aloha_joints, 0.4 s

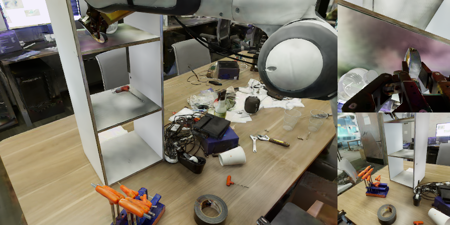R joints 0 26 19 -59 -25 116 4, 796 115 650, 55 -12 -82, -16 96 -25, 16. Camera 61 432 836, 65 -54 -53, -63 -77 0
[-0.005, 0.459, 0.328, -1.027, -0.428, 2.018, 0.074, 0.20]

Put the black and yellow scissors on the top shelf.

[0.017, 0.465, 0.302, -1.013, -0.471, 1.993, 0.119, 0.60]
